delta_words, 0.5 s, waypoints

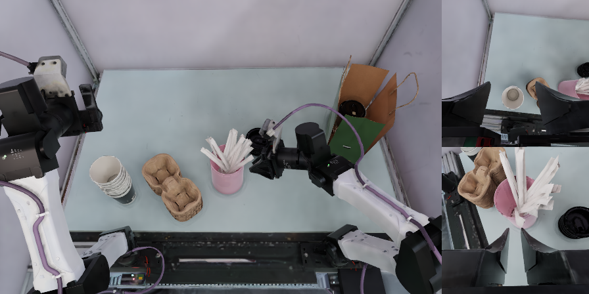R 77 777 392, -86 42 29, 41 21 89, 21. L -340 552 413, -8 52 85, 100 0 9, 83. Camera 957, -2 86 50, 100 3 0

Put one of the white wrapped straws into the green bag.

R left 8 up 7 away 9 tipleft 1 open 1 L right 0 tipaway 0 open 1
